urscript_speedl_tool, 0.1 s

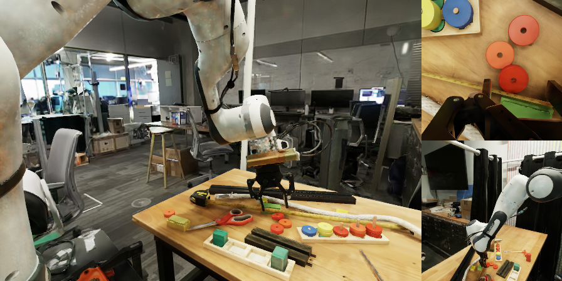R 190 351 652, 15 96 -25, -97 19 13, 62. Camera 387, 0 20 98, 100 2 0

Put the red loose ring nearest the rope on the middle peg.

speedl(in_tool([-0.001, 0.002, 0.027, 0.00, 0.00, 0.00]), a=5)
rq_move(60)
